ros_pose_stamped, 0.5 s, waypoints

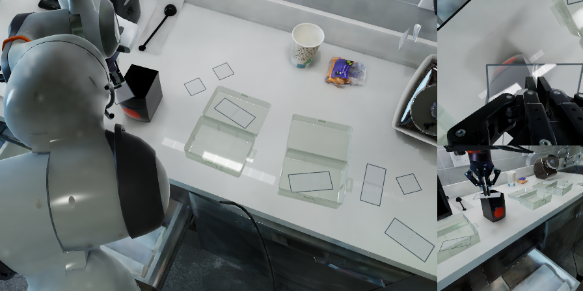R 563 159 149, 1 1 -100, 81 58 1, 6. Camera -1 -151 962, 45 4 -89, 9 -100 0
pose: {position: {x: 0.5626, y: 0.1588, z: 0.1486}, orientation: {x: 0.457, y: 0.889, z: 0.005, w: 0.002}}
gripper: {position: 0.0056}

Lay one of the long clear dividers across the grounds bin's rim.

pose: {position: {x: 0.5569, y: 0.1560, z: 0.1496}, orientation: {x: 0.458, y: 0.889, z: 0.001, w: 0.002}}
gripper: {position: 0.0000}
